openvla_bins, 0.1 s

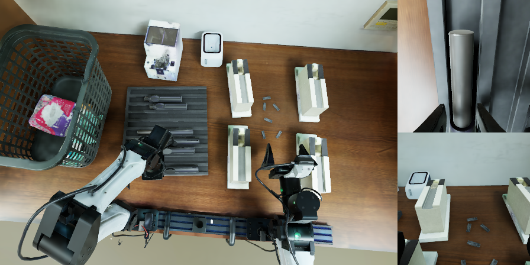R 265 48 733, 0 -93 37, 100 2 7, 99. L -149 130 859, 0 30 95, -2 -95 30, 24. Camera 897, 1 -30 -95

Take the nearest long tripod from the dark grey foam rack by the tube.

128 128 128 128 128 128 255 128 129 130 126 128 128 62
